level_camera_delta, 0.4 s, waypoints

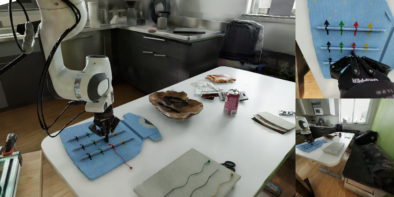R -169 551 756, 0 100 1, 80 -1 60, 1. Camera 572, 0 44 90, 100 0 0

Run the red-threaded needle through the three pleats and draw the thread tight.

R501496505499501500499
